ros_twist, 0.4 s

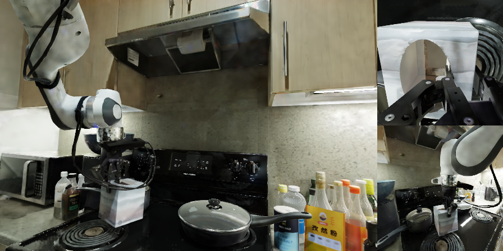R 495 198 169, 12 -3 -99, -95 29 -13, 29. Camera -24 -300 351, 92 38 7, 38 -93 2

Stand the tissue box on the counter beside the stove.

twist: {linear: {x: -0.028, y: 0.112, z: 0.002}, angular: {x: 0.00, y: -0.01, z: 0.09}}
gripper: {position: 0.028}
